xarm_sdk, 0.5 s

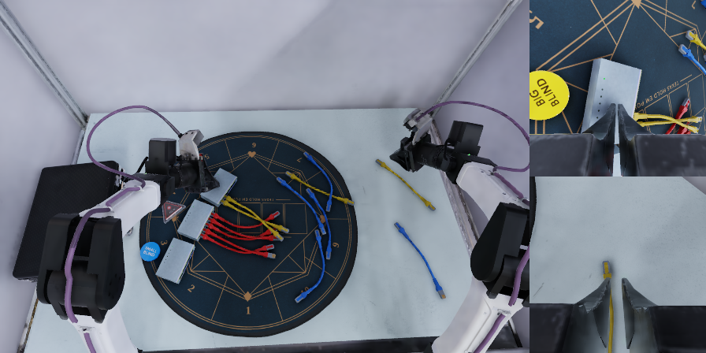R 549 -343 69, 66 50 -56, 64 -77 6, 12. L 467 170 45, 52 -56 -64, -26 -82 51, 0. Camera 63 48 837, 47 -2 -88, 0 -100 2
right.set_servo_cartesian([548.6, -342.9, 68.8, 173.7, -55.8, 44.9])
right.set_gripper_position(118)
left.set_servo_cartesian([467.2, 169.6, 45.1, 141.8, -35.0, 6.4])
left.set_gripper_position(0)

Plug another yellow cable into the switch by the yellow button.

right.set_servo_cartesian([527.4, -340.8, 43.2, 181.6, -54.3, 39.9])
right.set_gripper_position(122)
left.set_servo_cartesian([449.4, 175.2, 21.8, 144.9, -29.6, 5.1])
